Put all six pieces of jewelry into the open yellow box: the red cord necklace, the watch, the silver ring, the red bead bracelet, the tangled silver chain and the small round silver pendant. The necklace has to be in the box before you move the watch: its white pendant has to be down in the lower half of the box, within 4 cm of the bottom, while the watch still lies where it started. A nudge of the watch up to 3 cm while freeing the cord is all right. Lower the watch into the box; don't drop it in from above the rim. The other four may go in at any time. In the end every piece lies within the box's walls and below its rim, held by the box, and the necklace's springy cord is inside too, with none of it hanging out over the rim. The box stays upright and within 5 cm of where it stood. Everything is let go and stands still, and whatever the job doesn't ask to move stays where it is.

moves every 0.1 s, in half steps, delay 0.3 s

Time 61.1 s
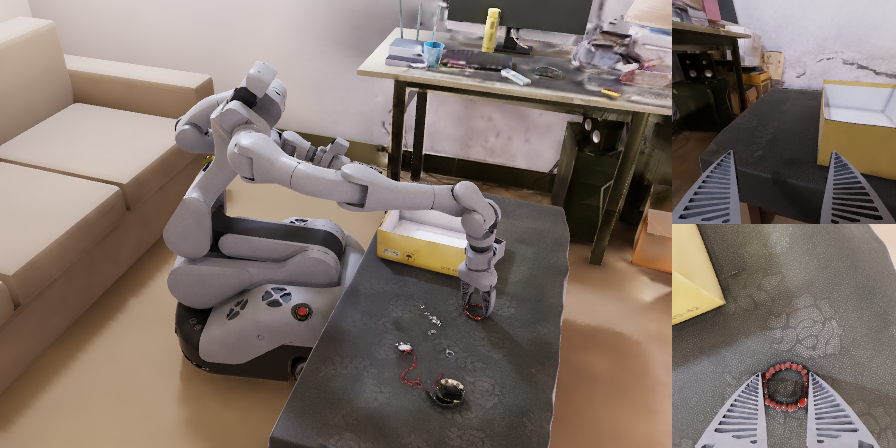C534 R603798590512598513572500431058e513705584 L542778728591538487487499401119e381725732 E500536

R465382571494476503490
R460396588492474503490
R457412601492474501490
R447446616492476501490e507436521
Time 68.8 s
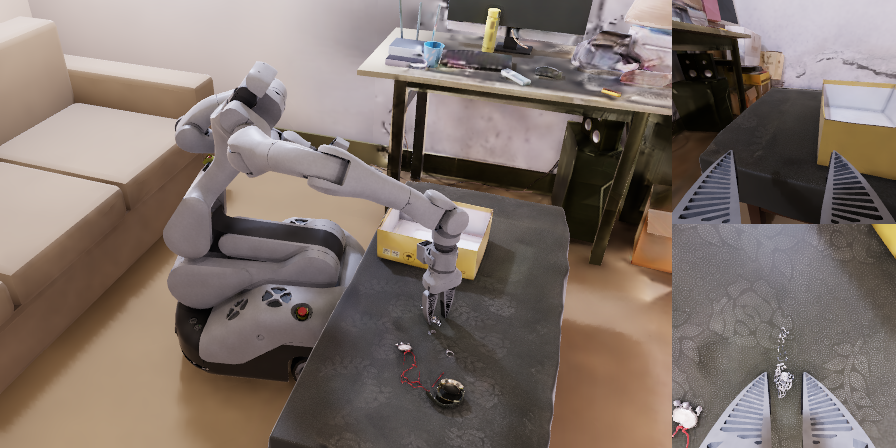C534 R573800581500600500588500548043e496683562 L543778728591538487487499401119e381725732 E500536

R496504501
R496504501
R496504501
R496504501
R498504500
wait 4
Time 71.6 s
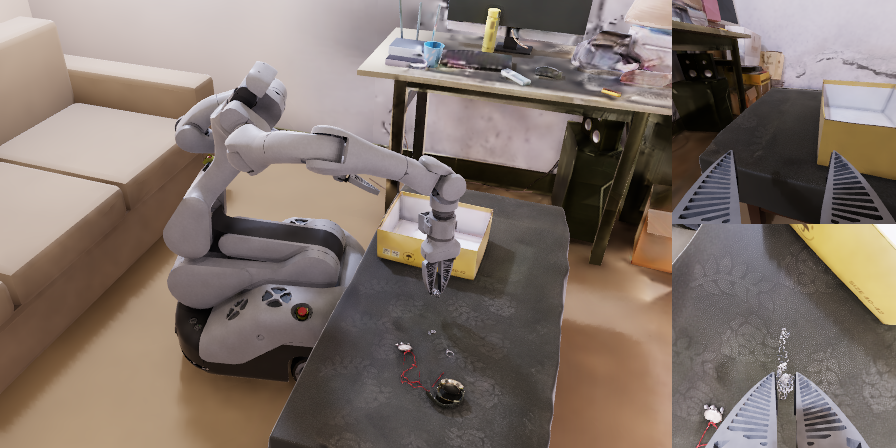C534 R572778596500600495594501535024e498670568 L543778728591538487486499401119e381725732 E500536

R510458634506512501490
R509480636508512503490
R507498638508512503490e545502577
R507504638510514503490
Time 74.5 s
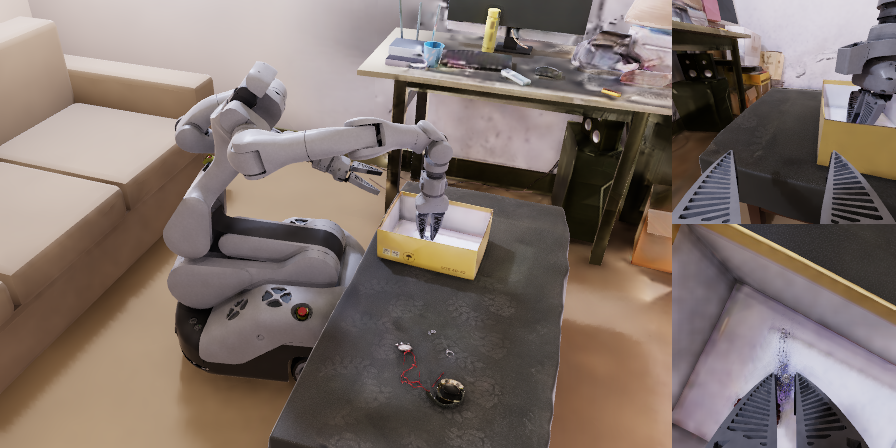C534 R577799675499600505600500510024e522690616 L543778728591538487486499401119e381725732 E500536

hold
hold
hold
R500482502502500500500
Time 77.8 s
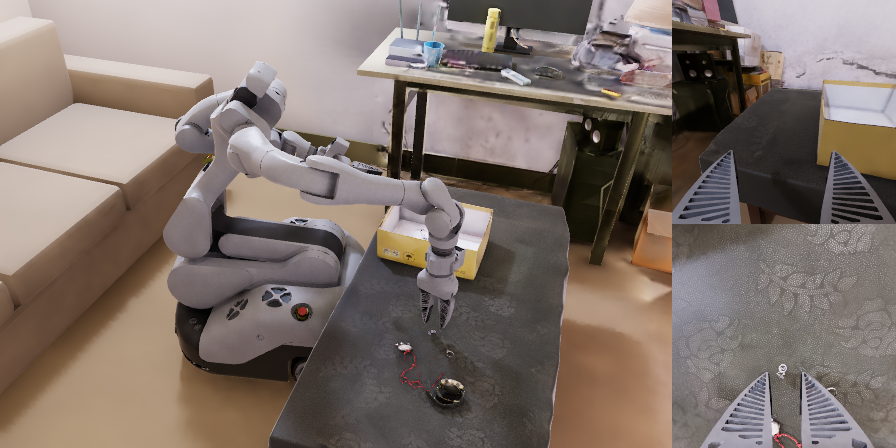C534 R570793568501600500577499436040e493688559 L543778728591538487486499401119e381725732 E500536

R494504503
R496502501
hold
hold
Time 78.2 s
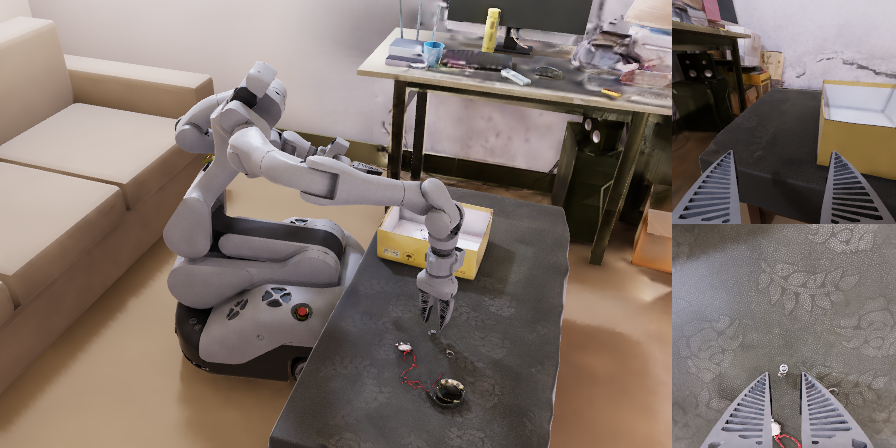C534 R569794568500600500577500436040e493688559 L543778728591538487486499401119e381725732 E500536

R500510502
R501518504
R503522504
R503520504
R502518502
R502516500
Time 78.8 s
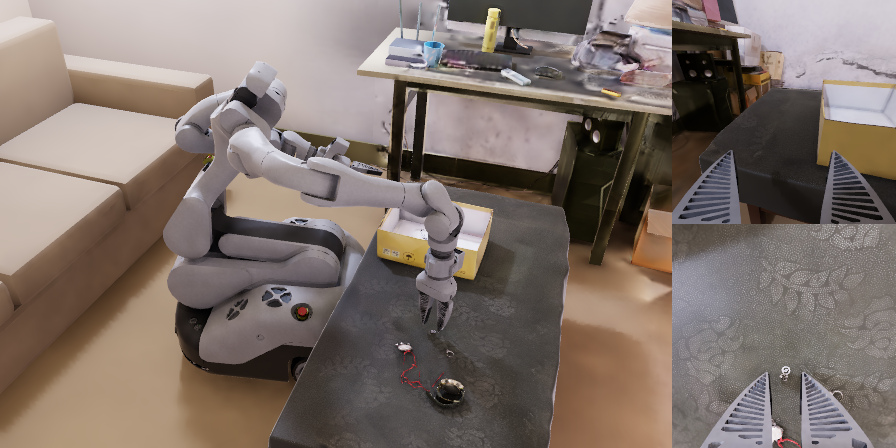C534 R569796569500600501576500435040e493689559 L543778728591538487486499401119e381725732 E500536

R502514500
R504512501
R504508501
R504506501
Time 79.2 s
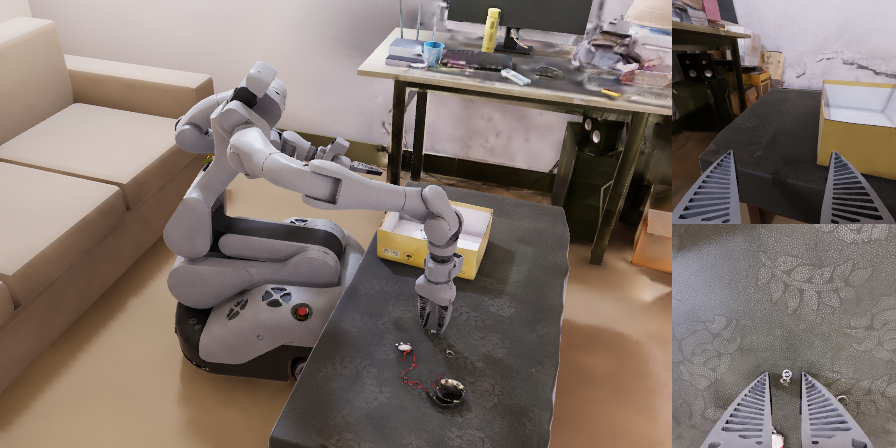C534 R568800569500600500576500435040e493691559 L543778728591538487486499401119e381725732 E500536

R504504501
R504504499
R504502499
R504502499
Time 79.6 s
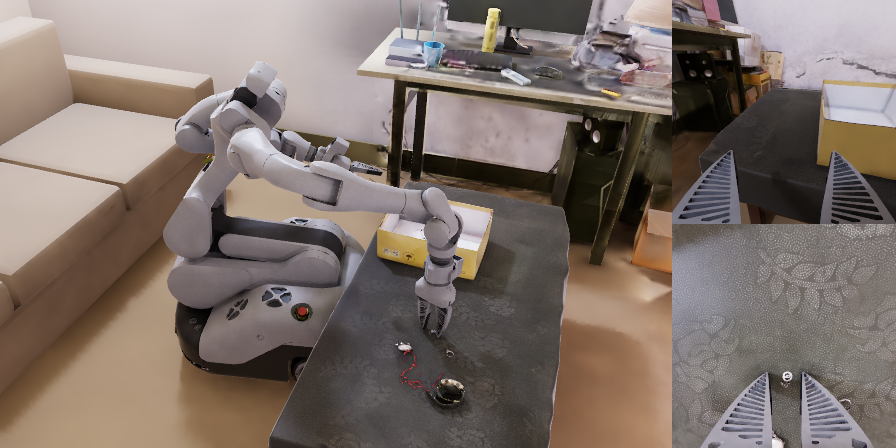C534 R569801569500600500576501435040e494692559 L543778728591538487486499401119e381725732 E500536

R504502499
R504502499
R504502499
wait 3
R502502500500500498460
R502502500500500498460
R500502500500498500480
R502500500500500500487
R502500498500500500487
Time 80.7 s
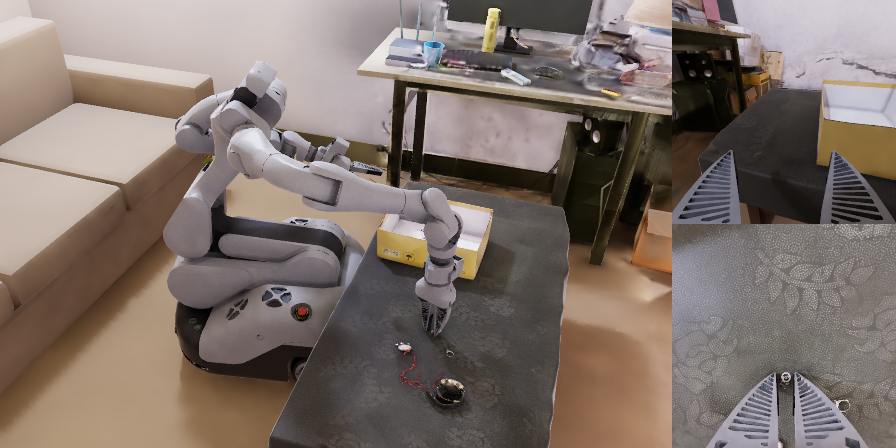C534 R569801569500600500576500435013e493692559 L543778727591538487486499401119e381725732 E500536

R499502496500500500487
hold
hold
hold
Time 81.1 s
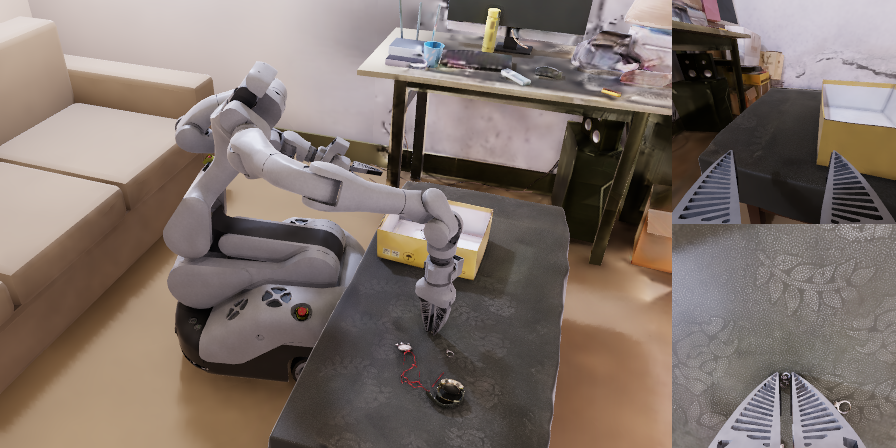C534 R569801570500600501576500435013e493691559 L543778727591538487486499401119e381725732 E500536

hold
R500484500500494500490
R500468502500490500490
R503440536500482498490
R505420568500474498490
R505418596498472498490
R505424610498474498490
R503428625500474498490
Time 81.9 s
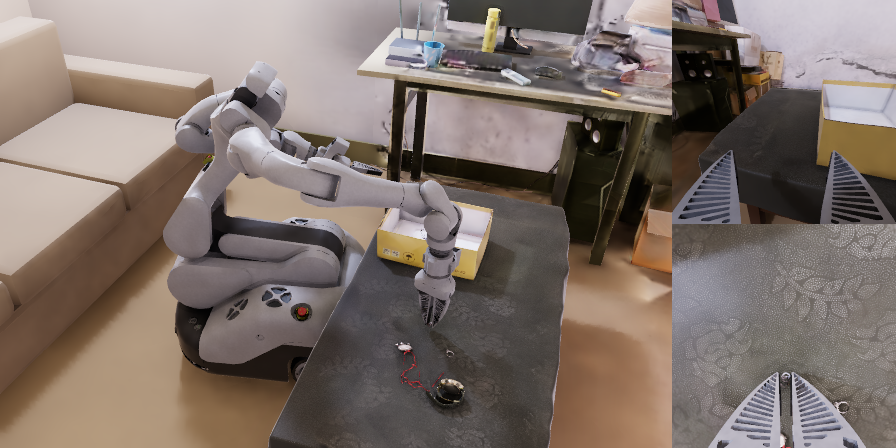C534 R568792577499600502583502445013e494687560 L543778727591538487486499401119e381725732 E500536

R501430627500474498490e533466536
R499430625500472498490e536466543
R498436619498472500490
R499442623498474500490
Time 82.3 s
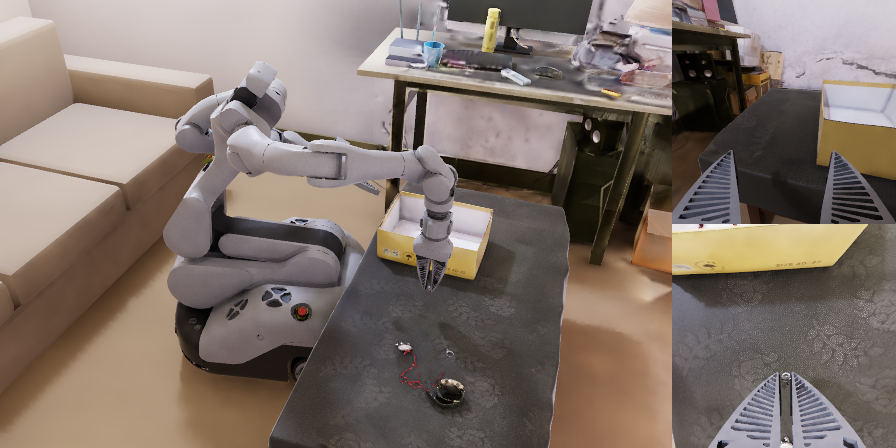C534 R568779600500600501592501461013e499678566 L543778727591538487486499401119e381725732 E500536

R498446632500474498490
R498462633502474498490
R497476636502476500490
R493490638504476501490
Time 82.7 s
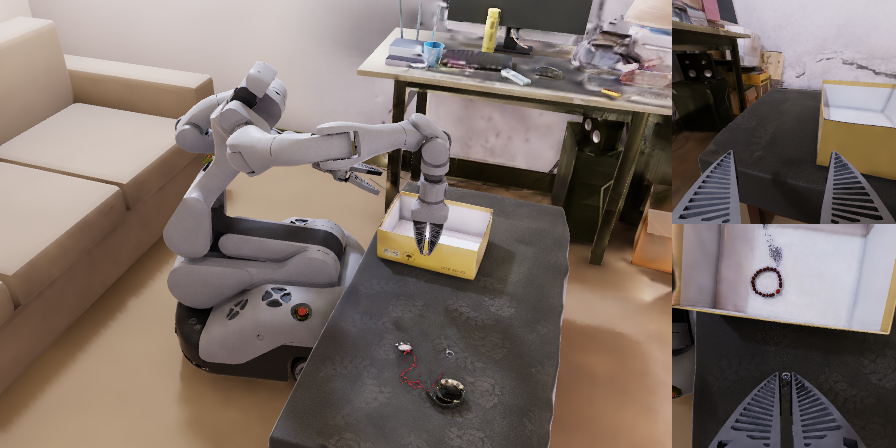C534 R567768625500600501598500479013e506673577 L543778727591538487486499401119e381725732 E500536

R491500641504476501490
R491512641504476501490
R489520641504474501490e529510593
R489552609502480502490e524528573
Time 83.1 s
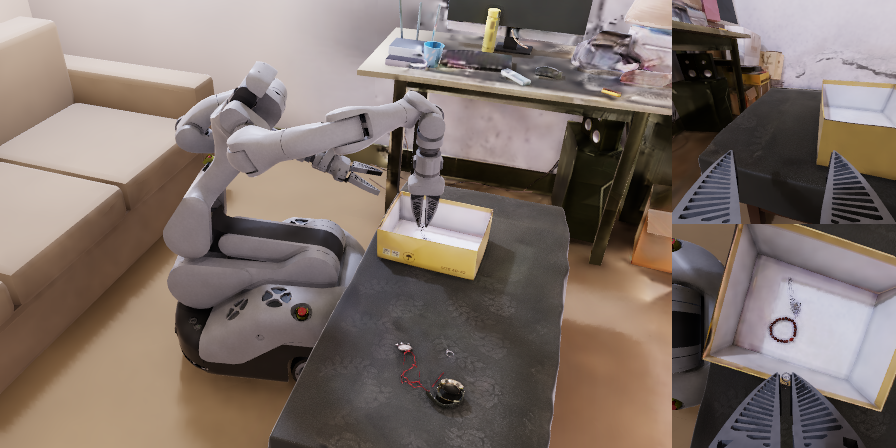C534 R568765652501600503600499496013e514671592 L543778727591538487486499401119e381725732 E500536

R494580575502488500490
R491602538
R492608517
R495600505
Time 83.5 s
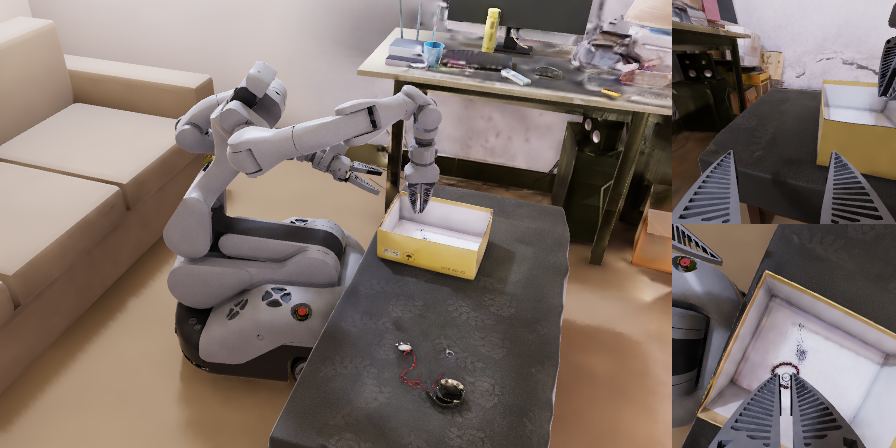C534 R567774673500600505600499509013e519677605 L543778727591538487486499401119e381725732 E500536

R496592499
R498564500
R498542500
R500518500
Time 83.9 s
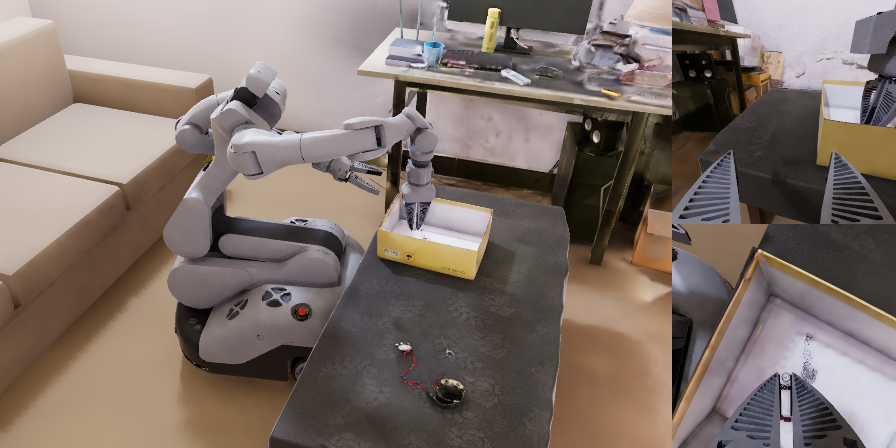C534 R567793675500600506600500509013e521688608 L543778727591538487486499401119e381725732 E500536

R500508498
Re500510502
hold
hold
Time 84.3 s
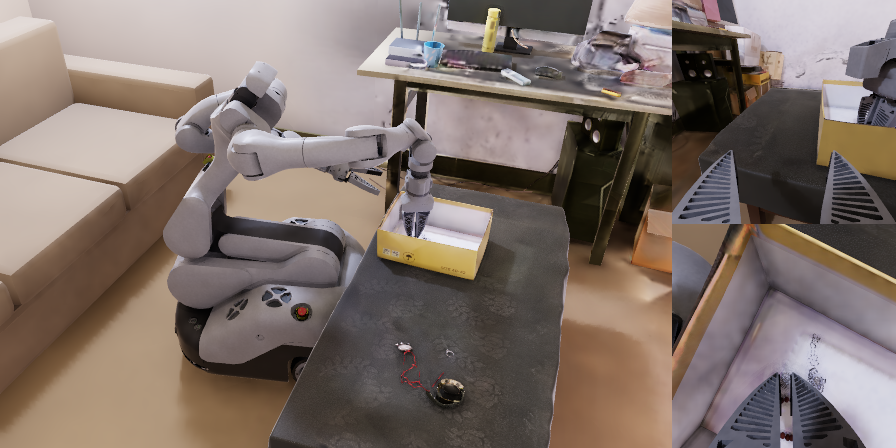C534 R566798675499600506600500509013e521692608 L543778727591538487486499401119e381725732 E500536

hold
hold
hold
hold
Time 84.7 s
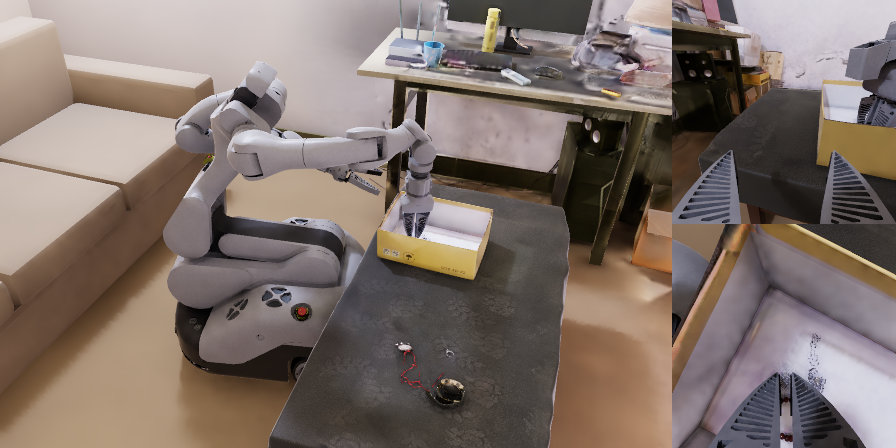C534 R566798675499600506600500510013e521693608 L543778727591538487486499401119e381725732 E500536

hold
hold
hold
hold
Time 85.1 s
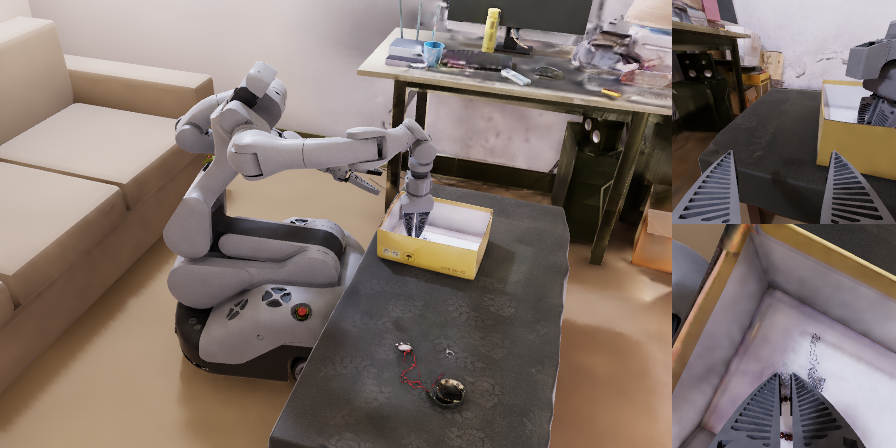C534 R566798675500600506600500510013e521693608 L543778727591538487486499401119e381725732 E500536

hold
hold
hold
R500500500500500500524
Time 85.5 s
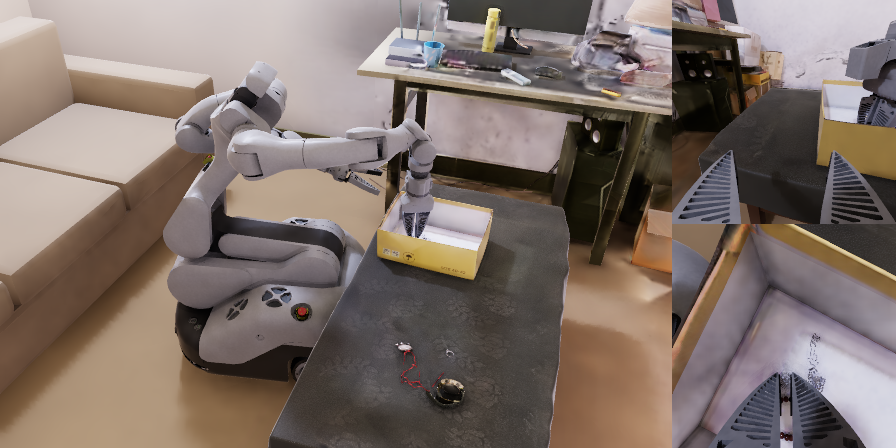C534 R566798675500600506600500510013e521693608 L543778727591538487486499401119e381725732 E500536

R500500500500500500524
R500500500500500500521
hold
hold
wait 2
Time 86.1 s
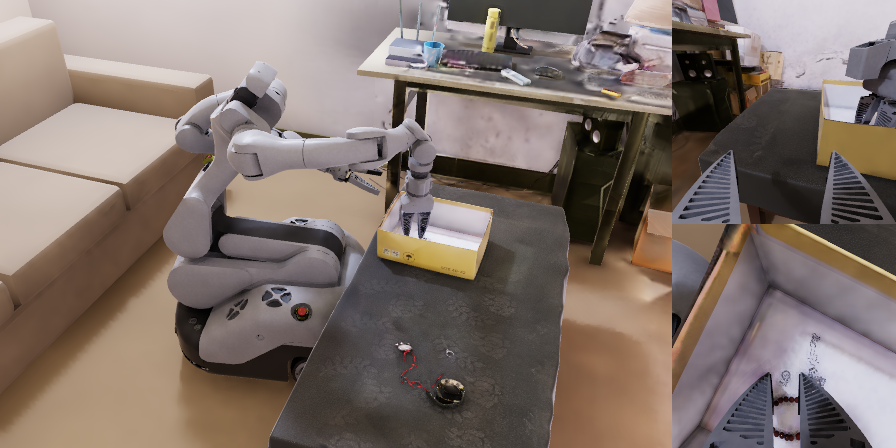C534 R566798675500600506600500510035e521693608 L543778727591538487486499401119e381725732 E500536

R500482500
R500466500
R506420499
R506384499
R508364487
R508360473
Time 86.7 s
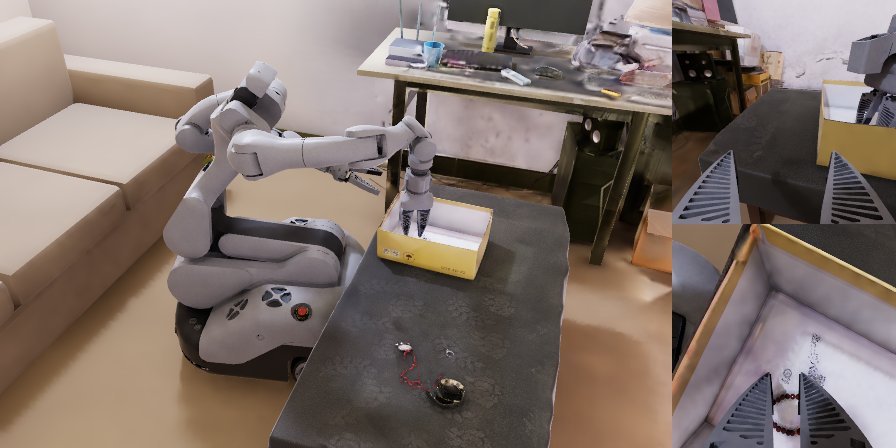C534 R565792675499600506599501510035e521688607 L543778727591538487486499401119e381725732 E500536

R514394429494498497500
R517430391487492496500
R521466362485492496500
R519482362487492496500
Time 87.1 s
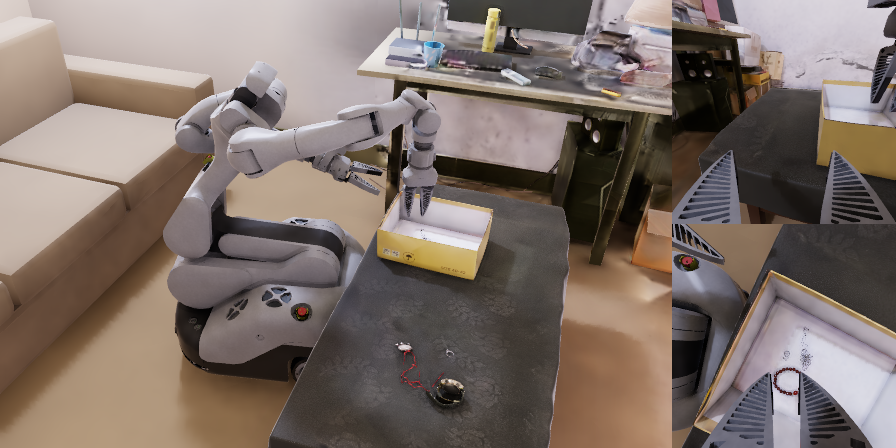C534 R566768669498600504599501511036e518675602 L543778727591538487486499401119e381725732 E500536

R517490358487492496500
R515492359490492497500
R515498361490494497500e455470438
R515504361490494497500e454474444
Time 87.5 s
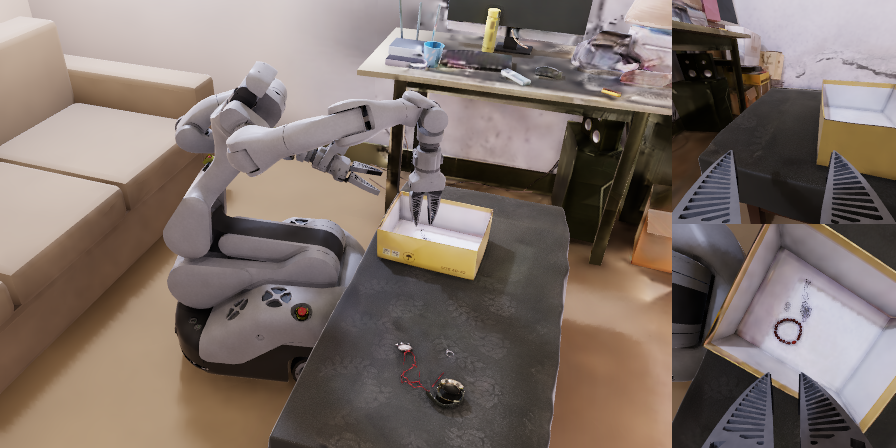C534 R569765640501600493599500517036e512667589 L543778727591538487486499401119e381725732 E500536

R518508370497492496500
R518522368504492499500
R514534369506492501500
R512540367506494501500
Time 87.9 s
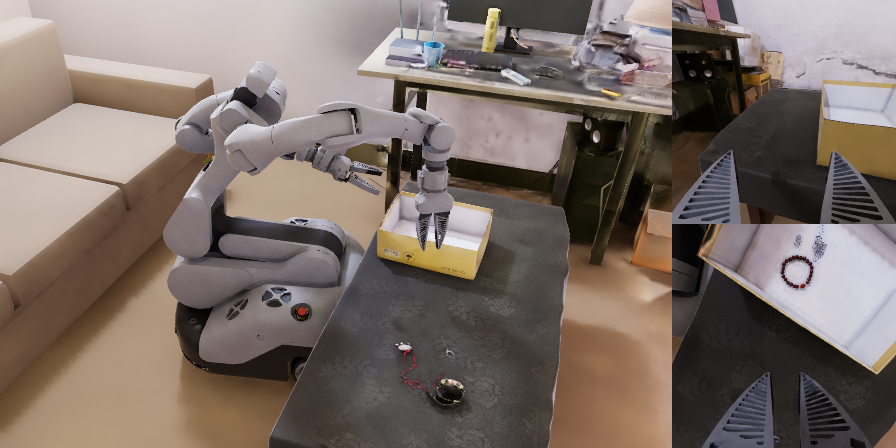C534 R572767612502599487598501522036e503665576 L543778727591538487486499401119e381725732 E500536

R508546370506494501500e463530455
R510548367506494501500e471532464
R514542369506492501500
R510546367506492501500
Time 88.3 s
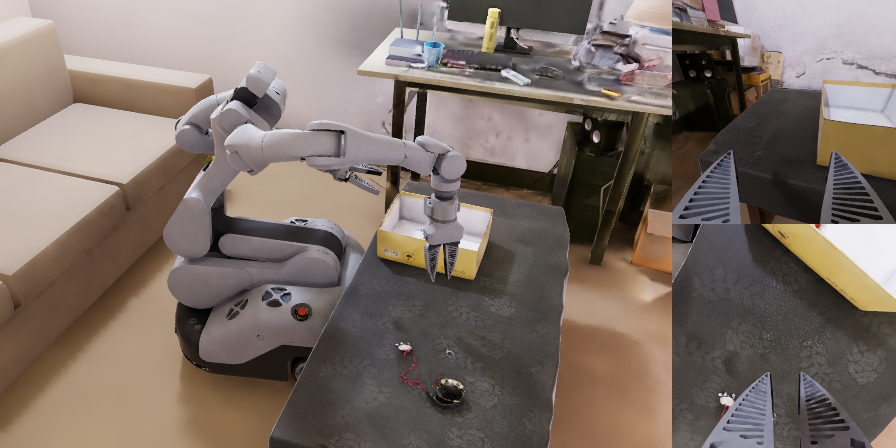C534 R574775585502600490596501527036e496672565 L543778727591538487486499401119e381725732 E500536

R504556370506494503500
R503562372506494503500
R501558421506482503500
R496552468509472505500
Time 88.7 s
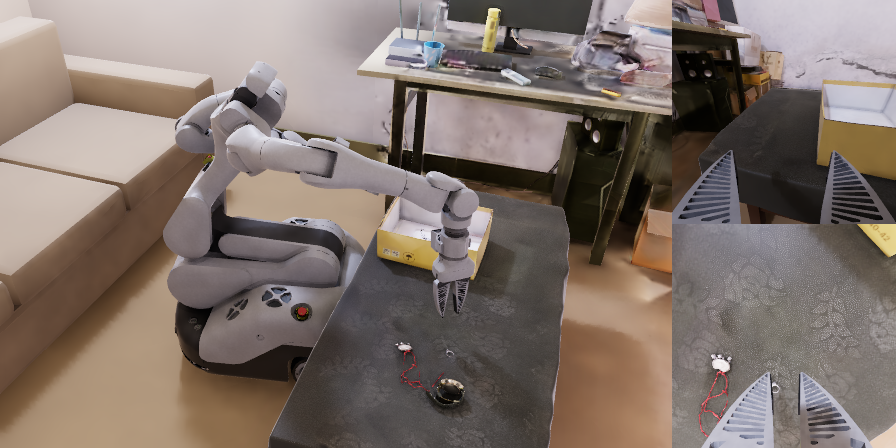C534 R577783559502600494595500532036e494681561 L543778727591538487486499401119e381725732 E500536

R497538496507476505500
R494530501505486505500
R499514506504492501500
R499508506e505502503
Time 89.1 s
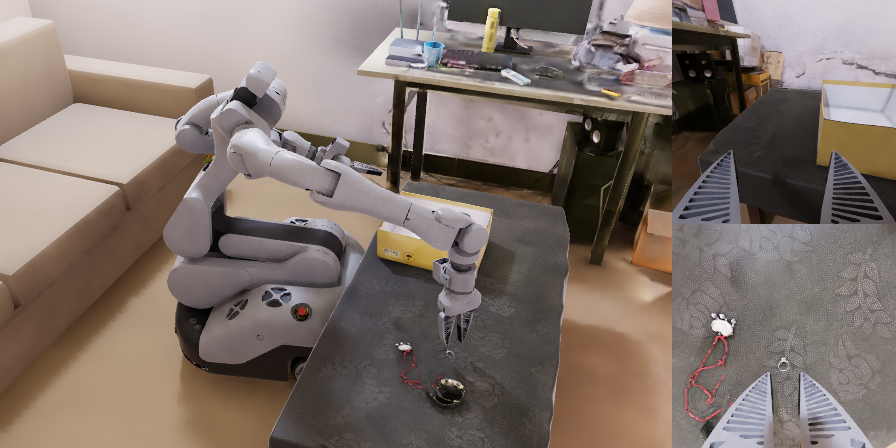C534 R577792547501600499589500545036e498694563 L543778727591538487486499401119e381725732 E500536

R503502506
R509492507
R509490505
R506492503
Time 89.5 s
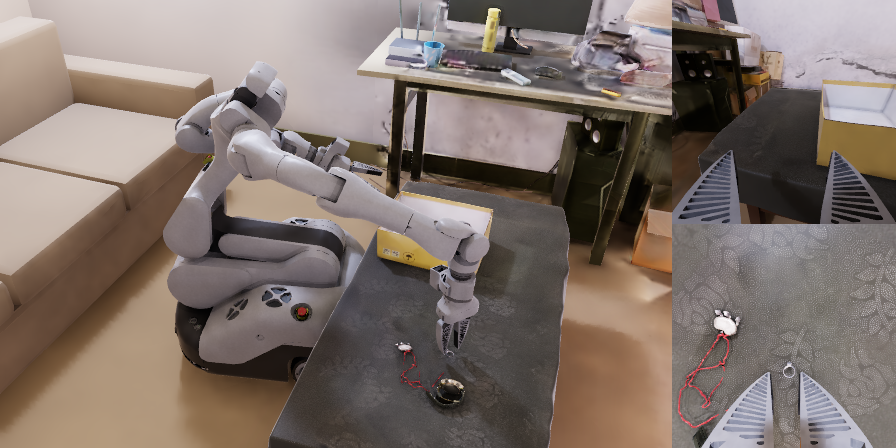C534 R576795547499600500588501548036e501699566 L543778727591538487486499401119e381725732 E500536

R505496503
hold
hold
hold
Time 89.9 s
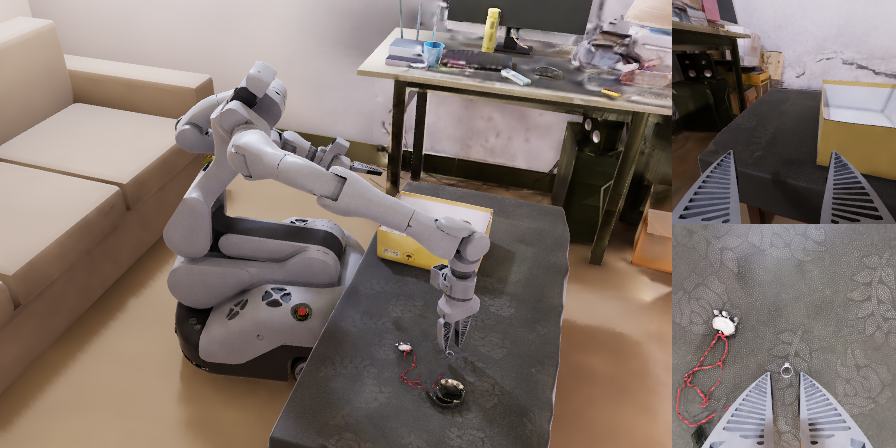C534 R577794548500600501588500548036e501698566 L543778727591538487486499401119e381725732 E500536

hold
R500504502
R501510504
R499514504
R496516503
R496516499
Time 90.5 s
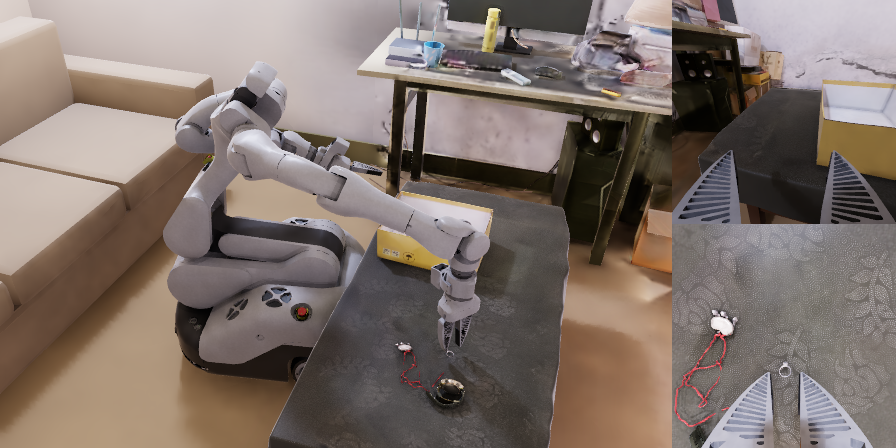C534 R578794548500600501588499548036e501698566 L543778727591538487486499401119e381725732 E500536

R497514492
R497514492
R495518495
R495516497
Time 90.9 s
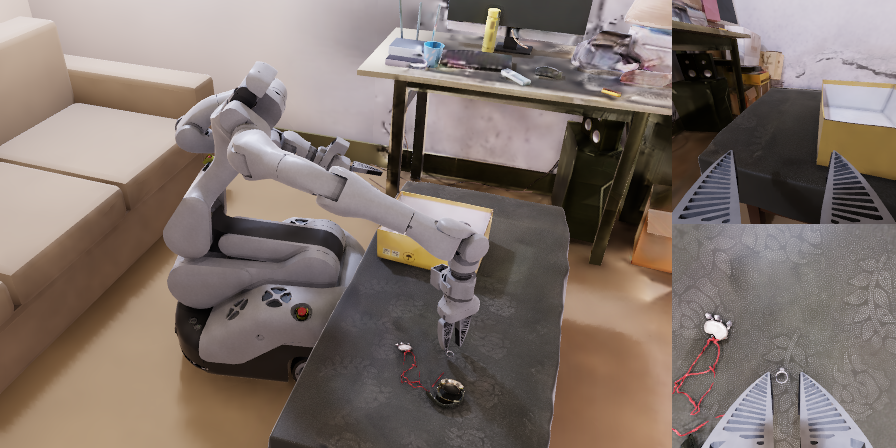C534 R578796549501600502588499548036e501699566 L543778727591538487486499401119e381725732 E500536

R494516497e505498503
R496514499e503496504
R504504501
R505504503
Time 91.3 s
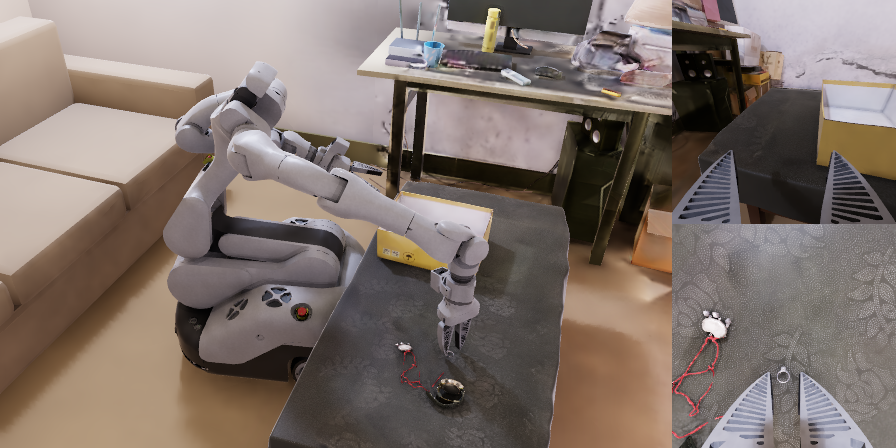C534 R577800548500600501588500547036e501700566 L543778727591538487486499401119e381725732 E500536

R498508500
R498508498
R497508496
R496510501
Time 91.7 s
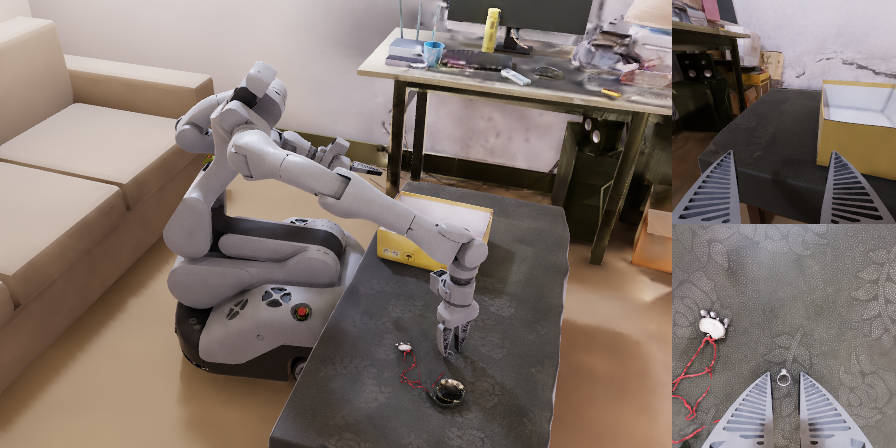C534 R578800549500600501588499548036e501699567 L543778727591538487486499401119e381725732 E500536

R496508503
R496508503
R496506503
R496506501
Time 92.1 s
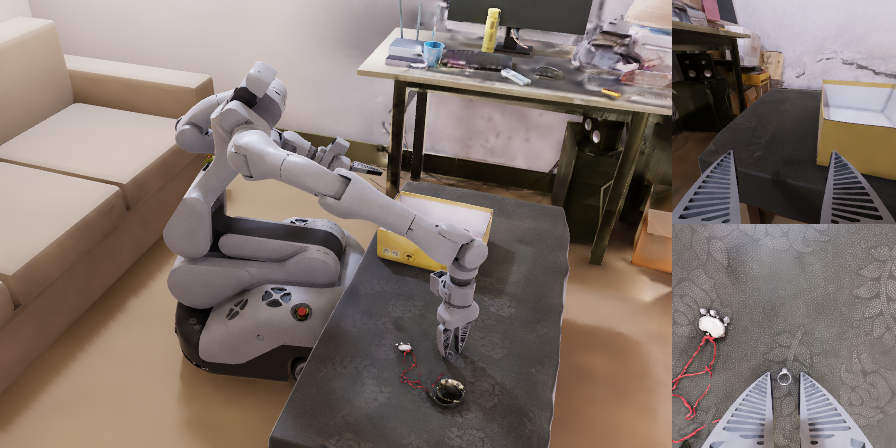C534 R578800548500600501588500548036e501700567 L543778727591538487486499401119e381725732 E500536

R497504496
R499502496
hold
hold
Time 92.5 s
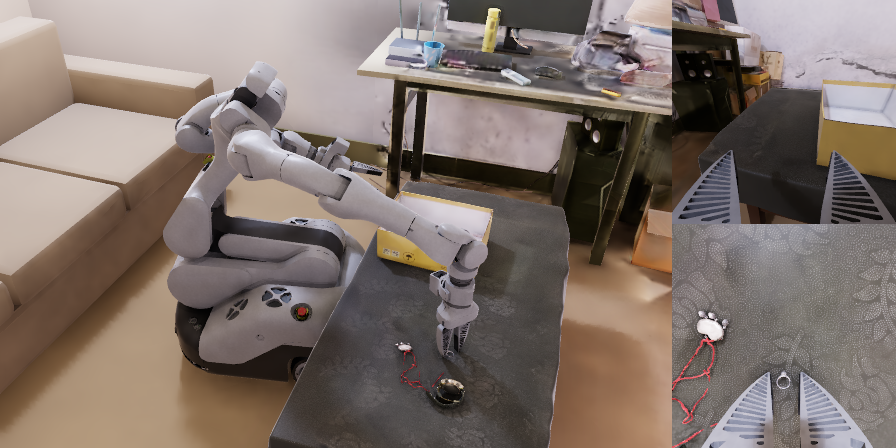C534 R578801549500600501588499548036e501700567 L543778727591538487486499401119e381725732 E500536

hold
hold
R498502502500500500464
R498502502500500500464
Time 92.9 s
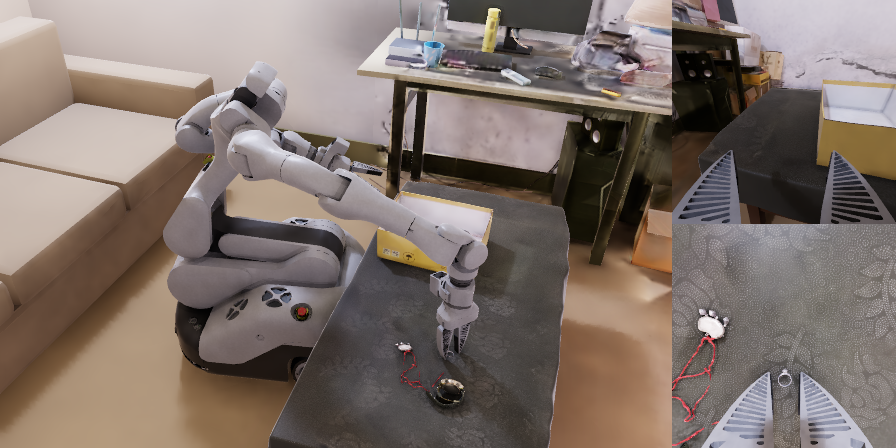C534 R578801548500600501588500548036e501700567 L543778727591538487486499401119e381725732 E500536

R502500500500500500483
R499500496498500500484
R500500500500500500484
R500500500500500500484e502504502
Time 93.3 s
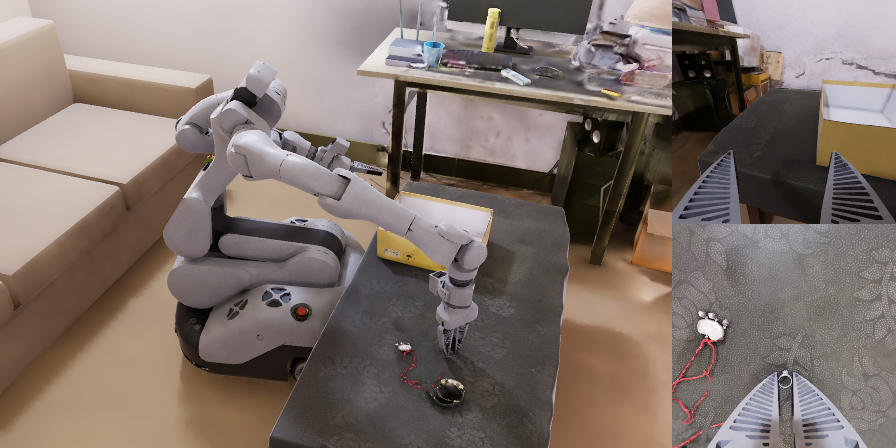C534 R577801548500600500588500548017e501700567 L543778727591538487486499401119e381725732 E500536

hold
R497502496
hold
hold
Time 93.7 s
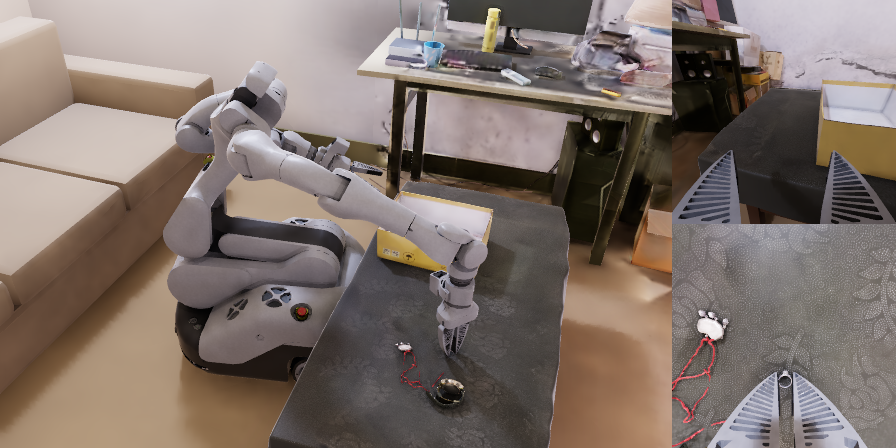C534 R577801549500600501588499548017e501700567 L543778727591538487486499401119e381725732 E500536

R500490498498508500490
R500480500496514499490
R501452520493520497490
R508426539493524493490
R510418581495516493490
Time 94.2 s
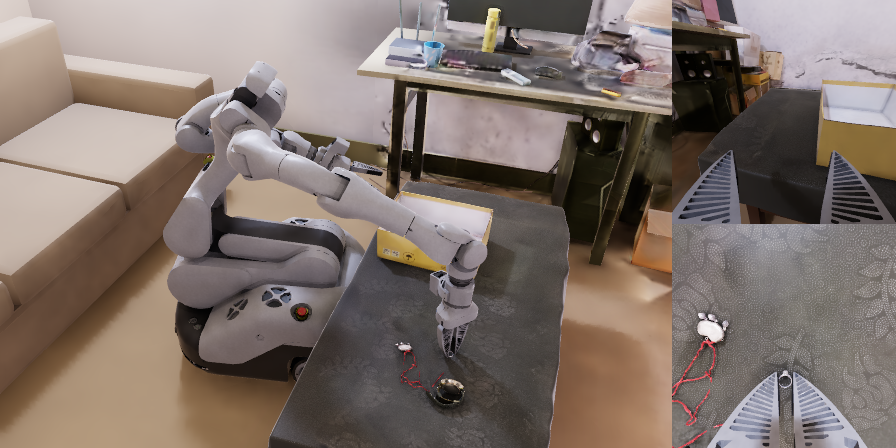C534 R576801549499600499590501543017e499695565 L543778727591538487486499401119e381725732 E500536

R508426616497508494490
R505432633
R500434631
R501434633500502498490
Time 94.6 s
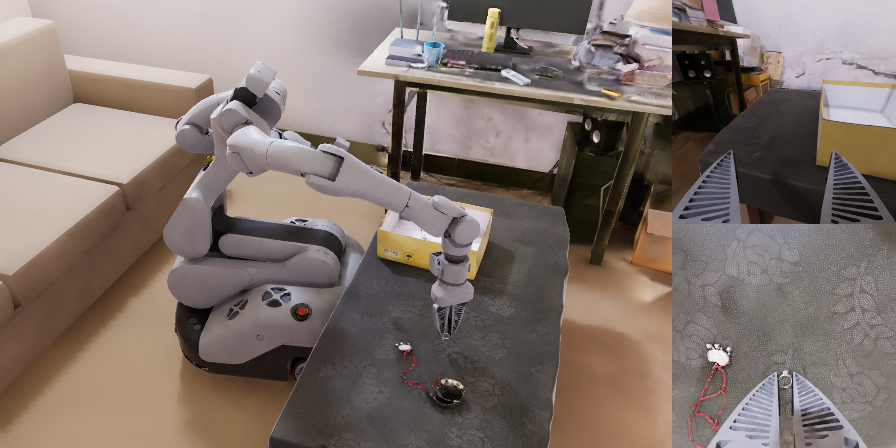C534 R575789563501600495595501532017e495679563 L543778727591538487486499401119e381725732 E500536

R503434635
R501438633499502496490
R499440634
R498444632498500498490
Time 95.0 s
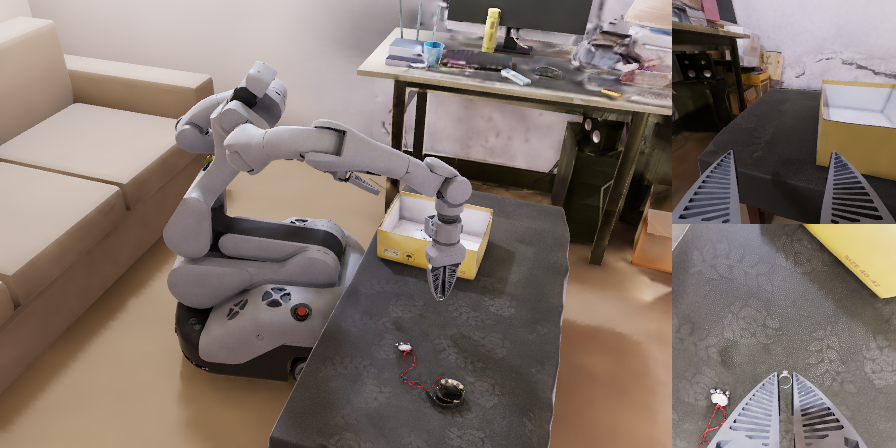C534 R574778589500600495595501531017e497667568 L543778727591538487486499401119e381725732 E500536

R497448634
R495460638506506499490
R493472638512510500490
R493484638516512502490
